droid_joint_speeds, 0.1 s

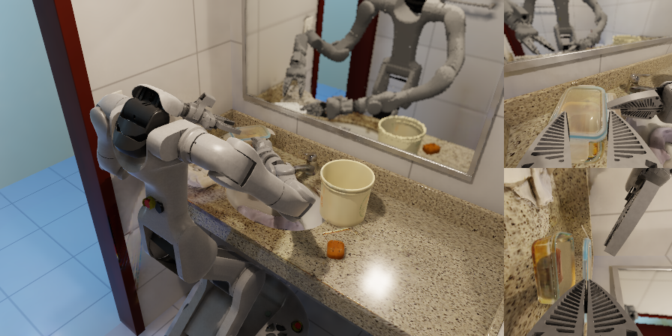R joints -45 -25 -70 -74 -44 8 -8, 628 201 122, 55 82 -14, 9 11 99, 1. L joints 85 22 -20 -122 5 57 -56, 600 286 166, 76 -41 -50, -47 -88 0, 73. Camera -623 -839 1087, 63 53 -56, 64 -77 0

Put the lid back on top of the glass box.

[-0.01, 0.02, 0.00, 0.00, 0.03, -0.02, -0.02, 1.00, 0.00, 0.00, 0.00, 0.00, 0.00, 0.00, 0.00, 0.38]
